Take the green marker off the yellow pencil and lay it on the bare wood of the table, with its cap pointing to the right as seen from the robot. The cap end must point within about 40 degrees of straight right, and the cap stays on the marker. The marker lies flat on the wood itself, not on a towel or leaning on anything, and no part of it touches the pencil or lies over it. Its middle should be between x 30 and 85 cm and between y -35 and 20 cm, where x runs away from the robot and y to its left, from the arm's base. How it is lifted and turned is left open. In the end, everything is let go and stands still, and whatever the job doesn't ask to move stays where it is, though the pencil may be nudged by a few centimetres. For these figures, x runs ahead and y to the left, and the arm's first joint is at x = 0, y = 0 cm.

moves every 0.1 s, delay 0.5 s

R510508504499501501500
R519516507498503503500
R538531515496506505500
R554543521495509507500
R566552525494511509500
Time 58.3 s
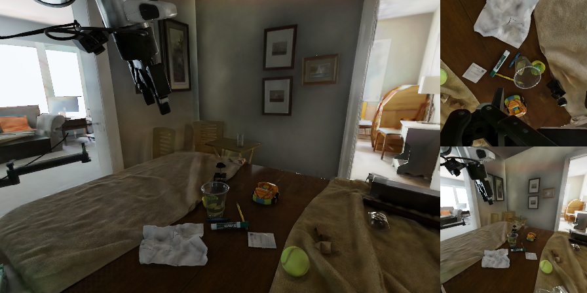C515 R467519378514594531441483579088e366454281

R572557527493512510500
R573559528492513511464
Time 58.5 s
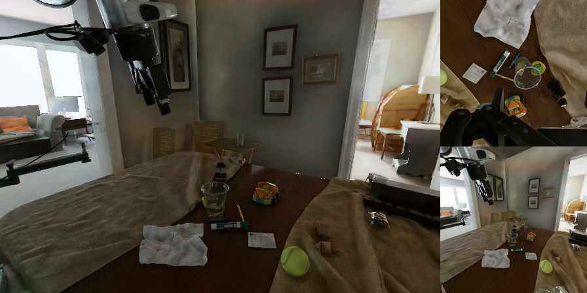C515 R468520378514594530442483579088e367453281

R572559529492514511464
R569560530492515512468
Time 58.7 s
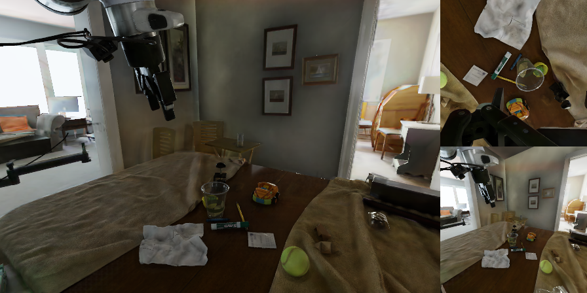C515 R471524380512595528444483581088e371451285

R567561530492515512478
R563564528491516514489
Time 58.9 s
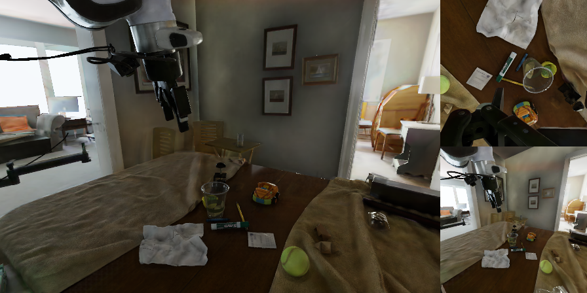C515 R481534383509597524449484585088e383448295

R559566527490518516500
R552569525489520518500
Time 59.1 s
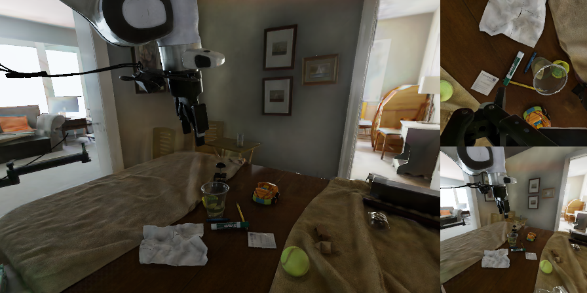C515 R488541386506598520454485587079e392447303

R547571524488521519500
R536566520489520517500
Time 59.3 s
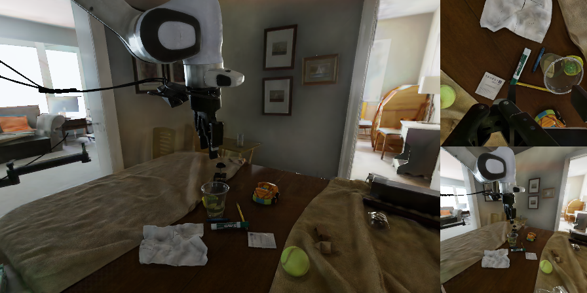C515 R497550389502599516461486591058e404449313

R527559517490518516500
R516545513493513511500
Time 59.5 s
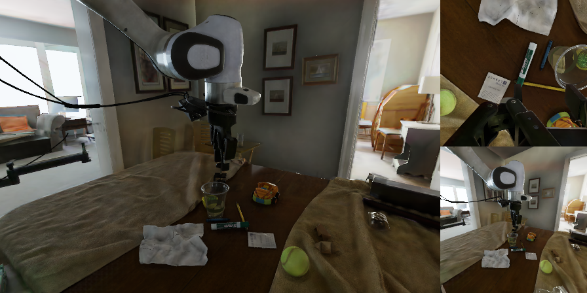C515 R505560393497599511469488594052e415453322

R509532509496508506500
R505515506499505503500
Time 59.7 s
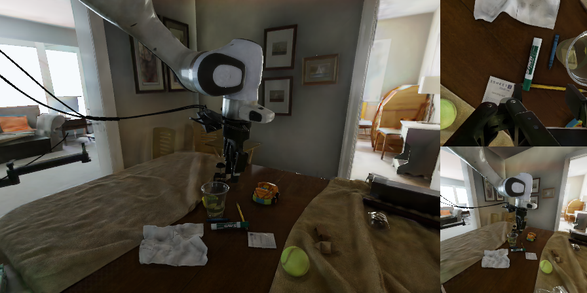C515 R512571395489599506479492597052e426460330

R502502504500503502500
R501494503500503502500
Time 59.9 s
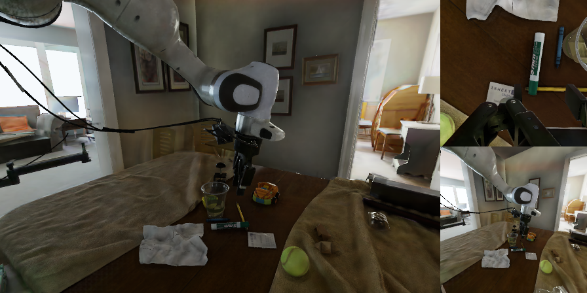C515 R517584398479598501490497600052e437472338

R500493502500503501500
R499494501500503502500
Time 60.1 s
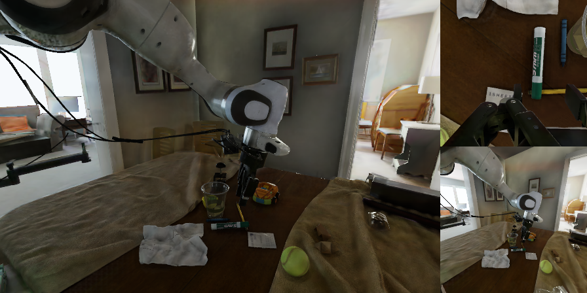C515 R518590399476597499494499600052e441477341

R498496500500503502500
R499497499
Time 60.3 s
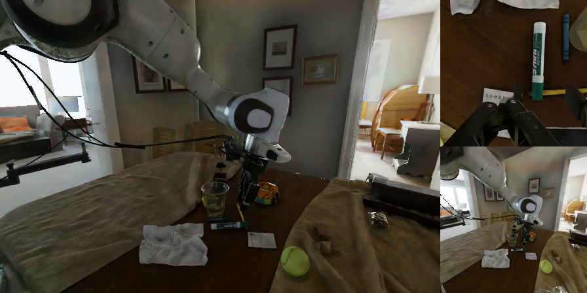C515 R519594400475597498495500600052e443480342

R500498499
hold
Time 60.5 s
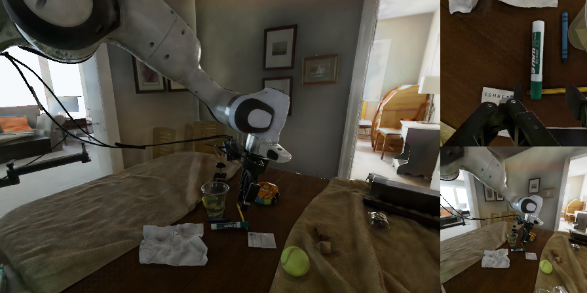C515 R519594400475597499495500600052e443480343

hold
hold
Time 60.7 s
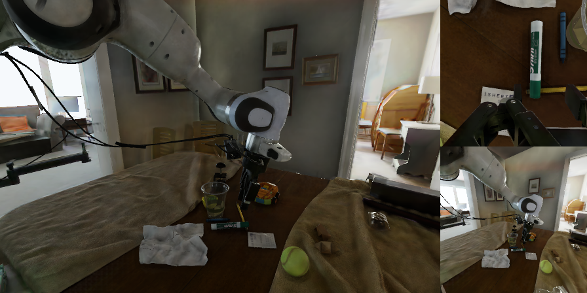C515 R519593401474597499496500600052e443480343

hold
hold
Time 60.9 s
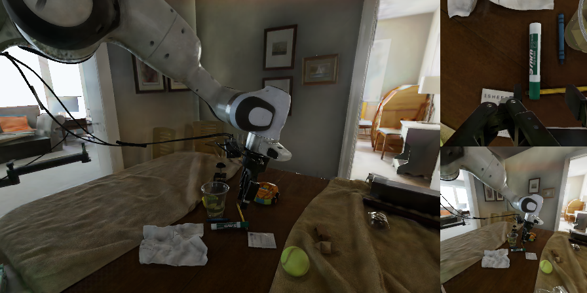C515 R519592401474596499497500600052e443480342

R497512500
R494524500
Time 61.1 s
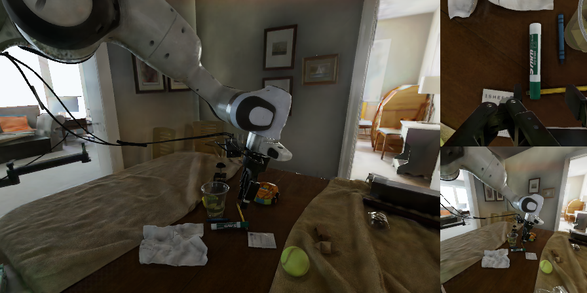C515 R519592400473596499498500600052e443480342

R491537501
R489547501
R490539502
R490534502
R491528503
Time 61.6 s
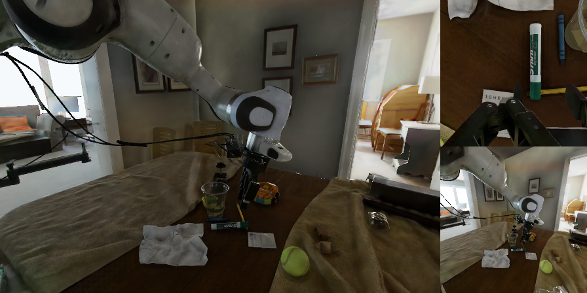C515 R519593400473596499498500600052e444481343

R492521503501499497500
R493516503501499498500
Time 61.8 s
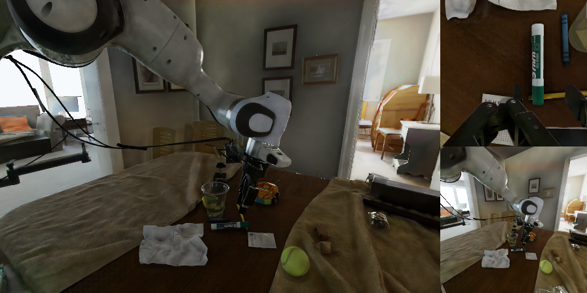C515 R518598400472596499498501600052e444482343

R495510503501498498500
R496506503502499498500
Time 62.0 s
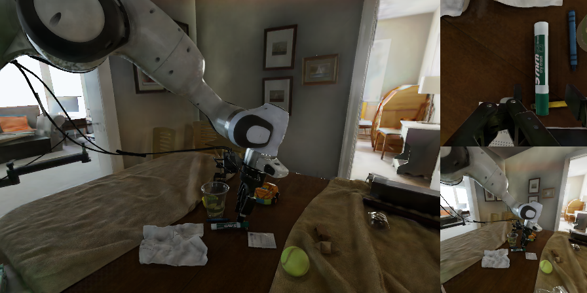C515 R516605400471596498499501600052e445485344

R497503502502499497500
R497503502502499498500
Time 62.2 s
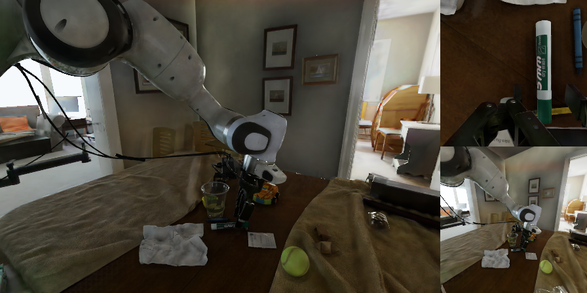C515 R515609400472596498499501600052e446486345

R497502502501498498500
R497502502
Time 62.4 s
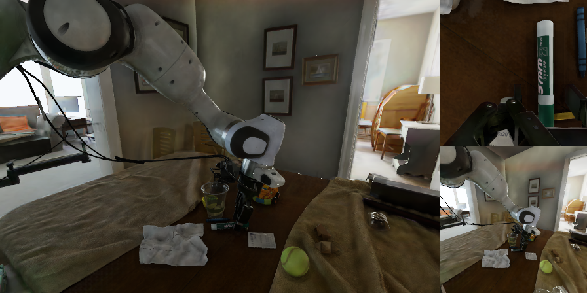C515 R515611400471596498499502600052e446487346

R497501501501498498460
R497500500501498499460
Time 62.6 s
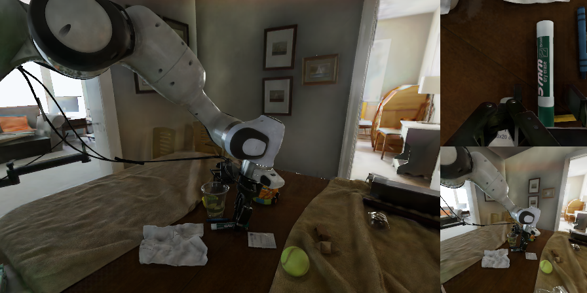C515 R515612400472596498499501600052e446487346

R497498498501499499460
R498496498500499500462
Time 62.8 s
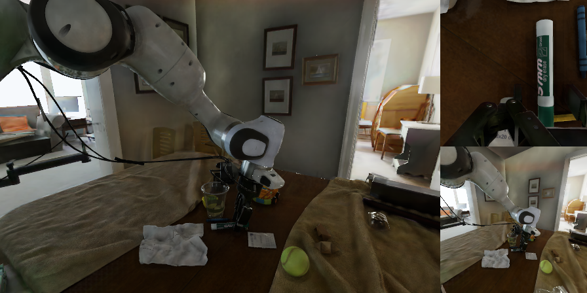C515 R515612400472596499499501600052e446487346

R499495498500499500473
R500496499500499500482
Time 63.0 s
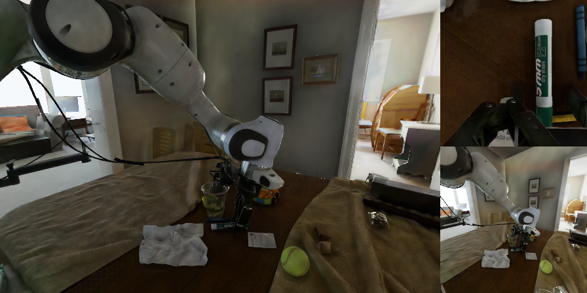C515 R515612401473596499499501600050e446487346

R500498499500500500482
R500500499500500500482
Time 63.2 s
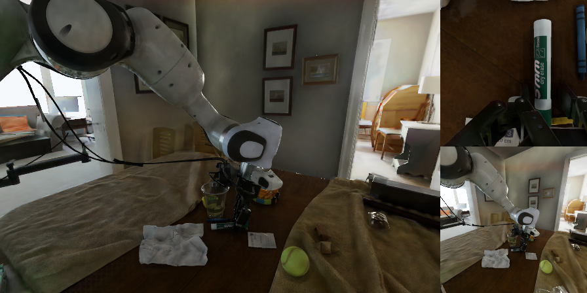C515 R514613401473596499499500600033e446487346

hold
hold
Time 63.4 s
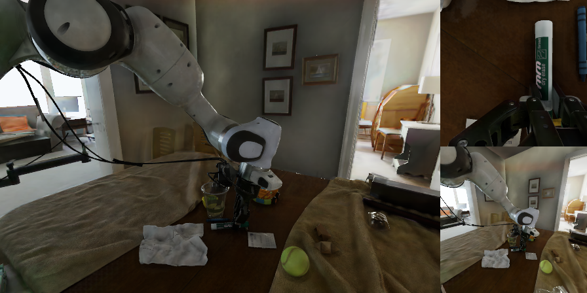C515 R514613401474596499498500600018e446486346

hold
hold
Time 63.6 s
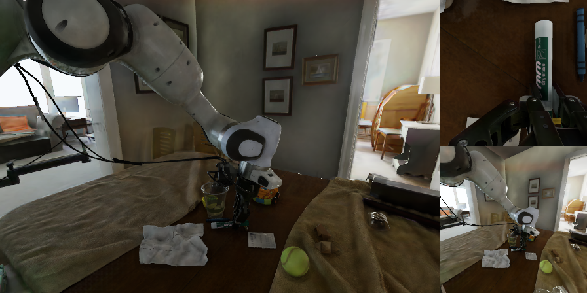C515 R514612401474596500498500600018e445486346

R503493500
R505485500
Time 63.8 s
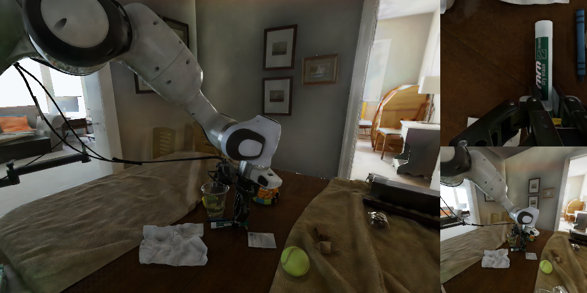C515 R514612401474596500498500600018e445485345

R509472500
R512460499
R509467498
R507477497
R504490497
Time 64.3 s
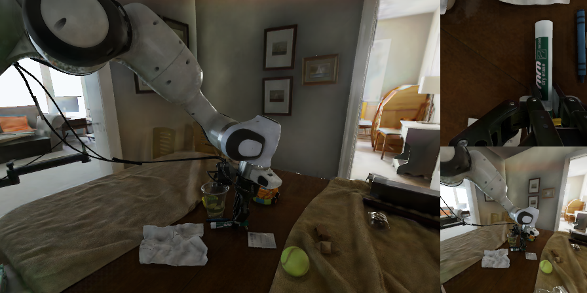C515 R514612401474596500498500600018e445485345

R502499497
R502502497498500502490
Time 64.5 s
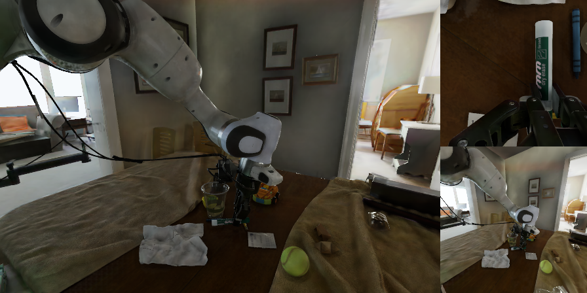C515 R515608401475597500498499600018e444484345

R502502497
R503501498
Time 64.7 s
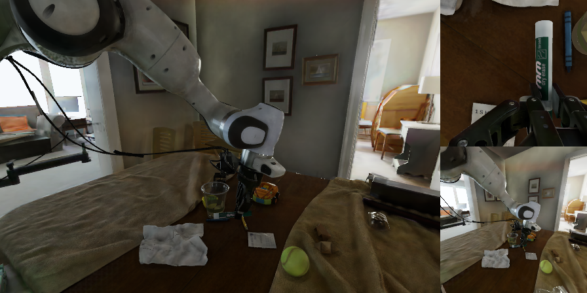C515 R516603401475597501498498600018e444482344

R505502499
R504502501
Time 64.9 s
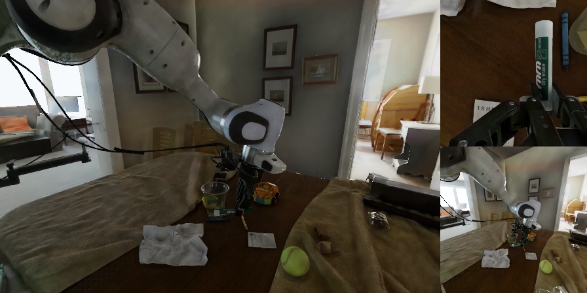C515 R516601401475597501498498600018e443481343

R503502501
R501502501
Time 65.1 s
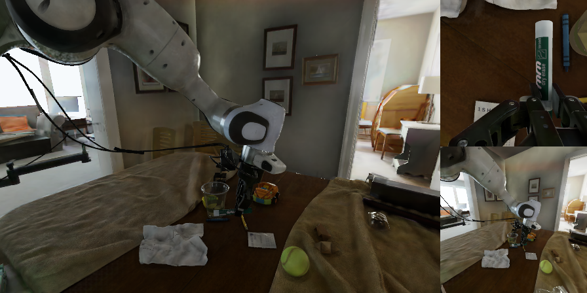C515 R516601401474597501498499600018e443481343

R500501501
hold
